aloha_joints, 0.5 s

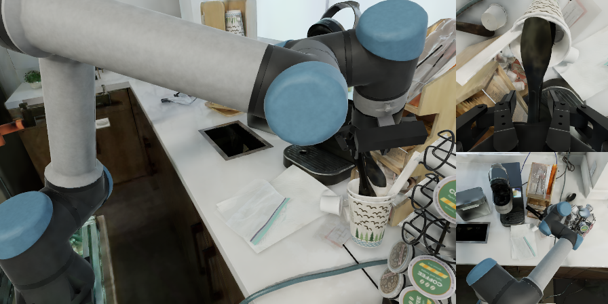R joints -219 -71 89 -115 -60 -275, 659 -204 191, 41 32 -85, -80 57 -17, 42. Camera 208 -551 488, 34 81 -48, 90 -42 -8
[-3.827, -1.243, 1.549, -2.013, -1.039, -4.792, 0.50]

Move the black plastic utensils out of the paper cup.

[-3.816, -1.224, 1.578, -2.067, -1.040, -4.779, 0.03]
